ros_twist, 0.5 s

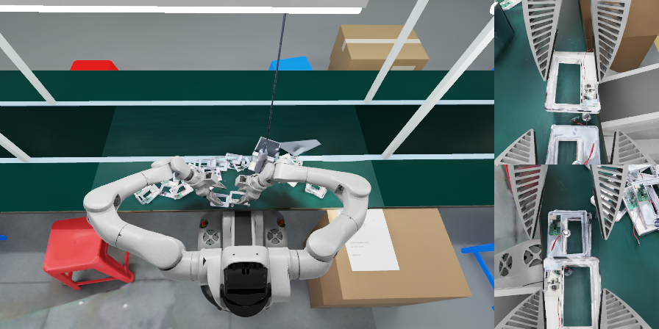R 408 16 80, 10 42 -90, 99 -11 5, 58. L 414 105 77, -5 -56 -83, -100 9 0, 79. Camera -162 14 1359, 51 -3 -86, -2 -100 2

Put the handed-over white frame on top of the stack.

right_twist: {linear: {x: -0.005, y: 0.072, z: -0.003}, angular: {x: 0.00, y: 0.01, z: 0.01}}
right_gripper: {position: 0.055}
left_twist: {linear: {x: 0.000, y: 0.000, z: 0.000}, angular: {x: 0.00, y: 0.00, z: 0.00}}
left_gripper: {position: 0.080}
